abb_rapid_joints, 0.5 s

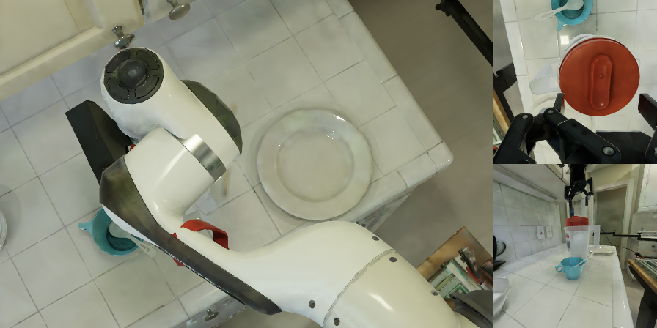R joints -23 -10 28 -114 3 105 110, 514 58 297, 1 -2 -100, 96 -27 2, 85. Camera 193 181 1492, 18 -16 -97, -67 -74 0
MoveAbsJ [-22.6,-10.3,27.6,-113.8,2.8,105.4,109.5], vmax, fine, tool0;
g_MoveTo 85.0;

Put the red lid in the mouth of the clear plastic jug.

MoveAbsJ [-22.2,-17.3,25.3,-116.3,6.6,100.9,106.1], vmax, fine, tool0;
g_MoveTo 88.0;
